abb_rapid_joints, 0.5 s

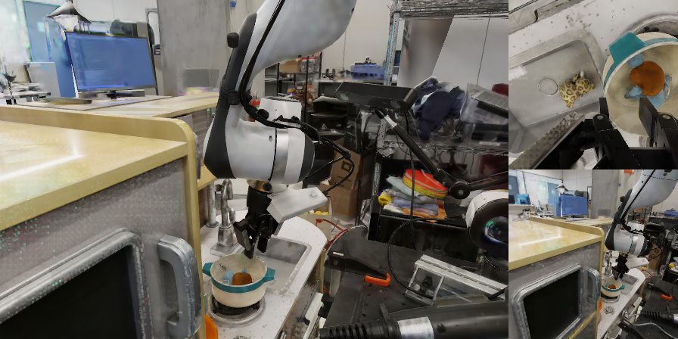R joints 0 47 -14 -117 53 170 -40, 550 -193 109, 17 -3 -98, 33 94 3, 36. Camera 240 406 515, 44 -84 -31, -89 -46 0
MoveAbsJ [0.0,46.7,-13.5,-117.4,52.5,169.8,-40.0], vmax, fine, tool0;
g_MoveTo 36.2;

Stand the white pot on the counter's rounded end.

MoveAbsJ [-14.5,44.9,0.8,-119.5,61.1,180.2,-56.1], vmax, fine, tool0;
g_MoveTo 35.5;
